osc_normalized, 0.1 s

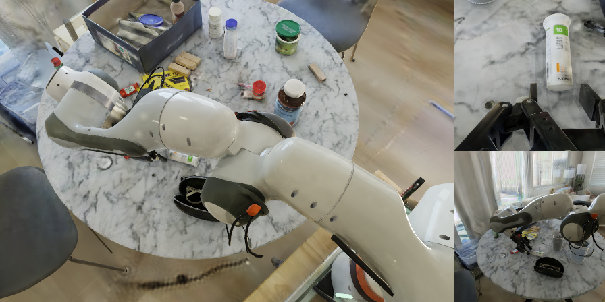R 591 153 23, -56 -37 -74, -55 84 -1, 50. Camera 163 288 844, 34 -29 -89, -65 -76 0

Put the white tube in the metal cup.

[-0.006, -0.005, -0.017, 0.000, 0.000, 0.000, -0.14]
